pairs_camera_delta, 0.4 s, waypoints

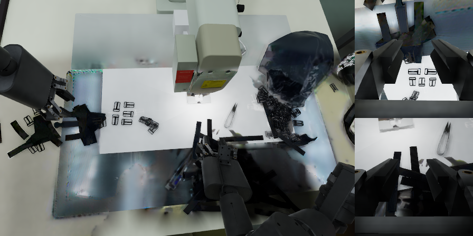R 108 70 580, 1 -43 90, 99 14 5, 35. L -308 -34 538, -1 29 96, 3 -96 29, 34. Camera 640, 9 -29 -95

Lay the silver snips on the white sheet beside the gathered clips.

R: position x=+88 y=-87 z=+78 rotation rx=+0.1 ry=+6.8 rz=+19.1 grip=+1 | L: grip=+2
